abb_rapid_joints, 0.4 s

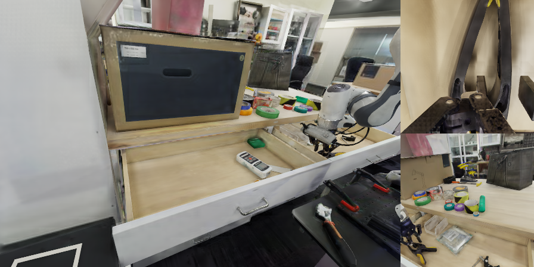R joints -36 26 10 -142 -82 159 139, 390 -182 -120, 0 -31 -95, 100 3 -1, 31. Camera 32 710 309, 77 -42 -47, -43 -90 9
MoveAbsJ [-36.3,26.0,9.7,-141.8,-82.3,159.0,139.1], vmax, fine, tool0;
g_MoveTo 30.6;

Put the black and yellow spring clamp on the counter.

MoveAbsJ [-35.6,28.6,8.7,-140.0,-85.6,159.2,142.1], vmax, fine, tool0;
g_MoveTo 31.2;
